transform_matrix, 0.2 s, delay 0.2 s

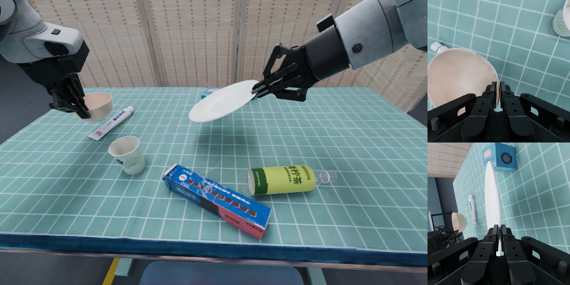R 483 -86 189, 27 73 -63, -20 -60 -78, 4. L 476 372 125, 19 5 -98, -94 -28 -20, 5. Camera 110 -11 362, 74 7 -67, 7 -100 -2
right matrix: 0.941 -0.200 0.272 0.483 -0.338 -0.595 0.729 -0.086 0.016 -0.778 -0.628 0.189; gripper: 0.004
left matrix: 0.284 -0.940 0.191 0.476 -0.959 -0.280 0.047 0.372 0.010 -0.196 -0.981 0.125; gripper: 0.005

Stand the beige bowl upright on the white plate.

right matrix: 0.960 -0.170 0.222 0.485 -0.280 -0.589 0.758 -0.044 0.002 -0.790 -0.613 0.146; gripper: 0.000
left matrix: 0.291 -0.936 0.197 0.482 -0.957 -0.284 0.063 0.335 -0.003 -0.206 -0.978 0.127; gripper: 0.000
